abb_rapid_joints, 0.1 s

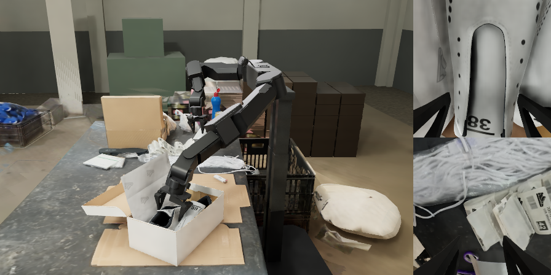R joints -84 31 110 -118 -88 -25 63, 322 -72 145, -3 11 -99, 89 -45 -8, 49. L joints 71 -53 -104 24 -44 -20 50, 491 667 90, 29 6 -96, -84 49 -22, 84. Camera 484 1844 811, -10 -93 -34, -99 11 0
T_ROB_R: MoveAbsJ [-84.4,31.0,110.2,-118.5,-88.0,-24.6,63.1], vmax, fine, tool0;
T_ROB_R: g_MoveTo 49.1;
T_ROB_L: MoveAbsJ [71.5,-53.3,-104.1,23.9,-43.6,-19.8,49.8], vmax, fine, tool0;
T_ROB_L: g_MoveTo 83.6;

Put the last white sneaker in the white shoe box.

T_ROB_R: MoveAbsJ [-82.7,26.1,110.1,-118.2,-86.0,-23.8,61.3], vmax, fine, tool0;
T_ROB_R: g_MoveTo 49.6;
T_ROB_L: MoveAbsJ [71.2,-53.7,-104.0,24.5,-43.5,-20.3,49.6], vmax, fine, tool0;
T_ROB_L: g_MoveTo 88.4;
